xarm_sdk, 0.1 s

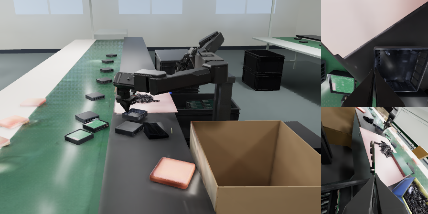R 125 -444 121, 50 76 -41, 83 -27 49, 2. L 509 118 46, -7 -12 -99, -83 55 -1, 2. Camera 475 1723 650, -10 -93 -34, -99 10 0
right.set_servo_cartesian([124.5, -444.2, 121.2, 130.0, -50.2, 114.2])
right.set_gripper_position(15)
left.set_servo_cartesian([508.6, 118.0, 46.4, -179.6, -8.2, -123.6])
left.set_gripper_position(17)

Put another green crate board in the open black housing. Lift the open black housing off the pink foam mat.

right.set_servo_cartesian([125.1, -442.8, 122.9, 129.8, -50.7, 113.9])
right.set_gripper_position(0)
left.set_servo_cartesian([509.9, 118.1, 34.0, -180.1, -7.7, -123.1])
left.set_gripper_position(0)
